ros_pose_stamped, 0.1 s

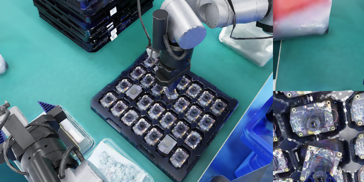R 338 -155 61, 1 -1 -100, -19 -98 0, 14. L 538 233 193, 95 -12 -28, -13 -99 -1, 103. Camera 170 218 701, 34 -39 -86, -76 -66 0
right_pose: {position: {x: 0.3377, y: -0.1547, z: 0.0613}, orientation: {x: 0.995, y: -0.097, z: 0.003, w: 0.002}}
right_gripper: {position: 0.0138}
left_pose: {position: {x: 0.5383, y: 0.2327, z: 0.1929}, orientation: {x: 0.797, y: -0.054, z: 0.600, w: 0.034}}
left_gripper: {position: 0.1034}

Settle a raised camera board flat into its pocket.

right_pose: {position: {x: 0.3360, y: -0.1564, z: 0.0612}, orientation: {x: 0.960, y: -0.278, z: 0.003, w: -0.001}}
right_gripper: {position: 0.0000}
